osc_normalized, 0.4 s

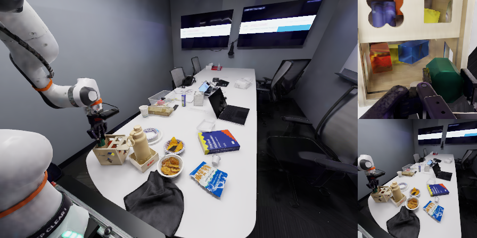R 335 261 174, -21 -7 -97, -90 -36 23, 37. Camera 32 -413 641, 76 38 -52, 42 -91 -5

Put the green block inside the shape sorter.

[-0.023, -0.013, -0.116, 0.000, 0.000, 0.000, 1.00]
